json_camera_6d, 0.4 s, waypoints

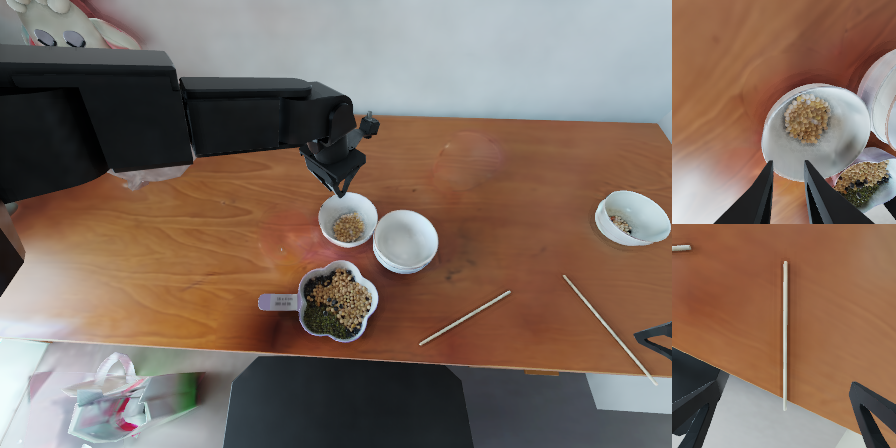R 497 150 445, -10 26 96, 92 -35 19, 99. L 2 -67 567, 10 58 81, 67 56 -49, 23. Base. Camera 567, 0 -49 -87
{"right": {"position": [0.497, 0.150, 0.445], "rotation": [-0.388, -0.900, 0.198, 0.916, -0.352, 0.194], "gripper": 0.099}, "left": {"position": [0.002, -0.067, 0.567], "rotation": [0.735, -0.591, 0.333, 0.671, 0.557, -0.490], "gripper": 0.023}, "base": [0.000, 0.000, 0.000]}

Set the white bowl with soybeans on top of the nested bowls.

{"right": {"position": [0.496, 0.150, 0.445], "rotation": [-0.388, -0.900, 0.198, 0.915, -0.352, 0.195], "gripper": 0.099}, "left": {"position": [-0.016, -0.071, 0.571], "rotation": [0.709, -0.614, 0.348, 0.698, 0.540, -0.469], "gripper": 0.024}, "base": [0.000, 0.000, 0.000]}
